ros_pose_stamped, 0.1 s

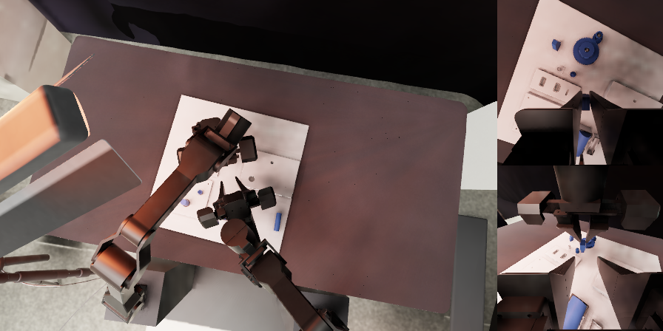R 321 30 110, 83 39 -40, 43 -90 1, 33. L 396 68 92, 24 5 -97, 30 -96 3, 9. Camera 221 -38 965, 17 3 -98, 13 -99 -1
right_pose: {position: {x: 0.3210, y: 0.0302, z: 0.1097}, orientation: {x: -0.816, y: -0.189, z: -0.534, w: 0.116}}
right_gripper: {position: 0.0334}
left_pose: {position: {x: 0.3962, y: 0.0684, z: 0.0917}, orientation: {x: -0.981, y: -0.150, z: -0.121, w: 0.005}}
left_gripper: {position: 0.0086}

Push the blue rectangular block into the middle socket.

right_pose: {position: {x: 0.2991, y: 0.0125, z: 0.1067}, orientation: {x: -0.842, y: -0.332, z: -0.415, w: 0.090}}
right_gripper: {position: 0.0519}
left_pose: {position: {x: 0.3924, y: 0.0996, z: 0.0791}, orientation: {x: -0.992, y: -0.039, z: -0.121, w: 0.008}}
left_gripper: {position: 0.0023}
